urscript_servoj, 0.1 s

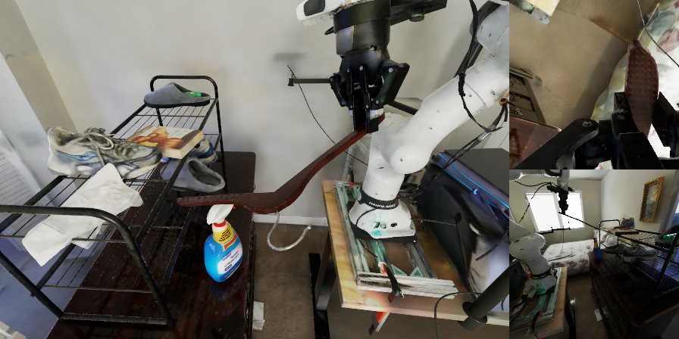R joints -4 -41 26 -116 35 72 -7, 210 290 507, -23 25 -94, -49 80 34, 21. Camera 352 679 682, 9 -80 -59, -99 -11 0
servoj([-0.0739, -0.7170, 0.4559, -2.0305, 0.6160, 1.2651, -0.1246])
rq_move(193)

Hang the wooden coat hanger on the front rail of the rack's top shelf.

servoj([-0.0549, -0.8729, 0.3166, -2.1795, 0.6270, 1.2520, -0.1817])
rq_move(255)
